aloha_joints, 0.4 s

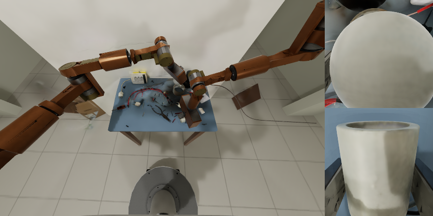R joints 23 71 -13 -97 82 71 -8, 539 -134 49, 0 0 -100, 97 26 0, 35. L joints -20 89 -15 -65 -67 72 -26, 755 -88 159, 23 -35 -91, -81 -58 2, 57. Base. Head 0 62. Camera 299 2 640, 47 1 -88, 0 -100 0
[-0.354, 1.553, -0.267, -1.129, -1.168, 1.252, -0.446, 0.68, 0.408, 1.242, -0.225, -1.691, 1.425, 1.240, -0.142, 0.42, 0.000, 0.000, 0.000, 0.001, 1.082]

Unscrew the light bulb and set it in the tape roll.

[-0.371, 1.556, -0.248, -1.102, -1.183, 1.239, -0.419, 0.63, 0.408, 1.242, -0.225, -1.691, 1.425, 1.240, -0.142, 0.00, 0.000, 0.000, 0.000, 0.001, 1.082]
